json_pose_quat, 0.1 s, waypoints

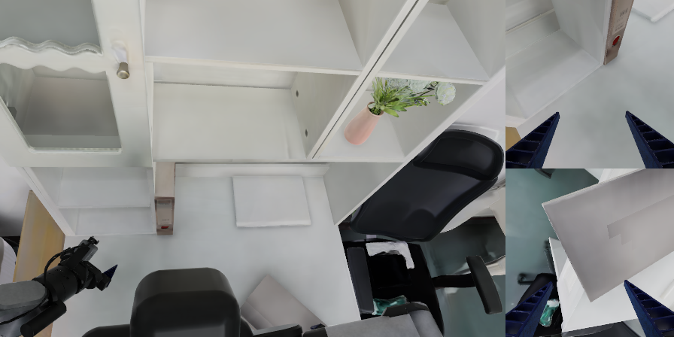R 39 -475 62, 38 9 -92, 82 43 38, 98. L 330 183 145, 59 -49 -64, -65 -76 -1, 89. Camera 3 3 1257, 48 -24 -84, -12 -97 21
{"right": {"position": [0.039, -0.475, 0.062], "rotation": [0.142, 0.515, 0.834, 0.139], "gripper": 0.098}, "left": {"position": [0.330, 0.183, 0.145], "rotation": [0.142, 0.851, -0.313, 0.397], "gripper": 0.089}}

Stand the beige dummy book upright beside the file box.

{"right": {"position": [-0.007, -0.447, 0.051], "rotation": [0.216, 0.552, 0.775, 0.220], "gripper": 0.102}, "left": {"position": [0.330, 0.182, 0.145], "rotation": [0.138, 0.853, -0.310, 0.396]}}
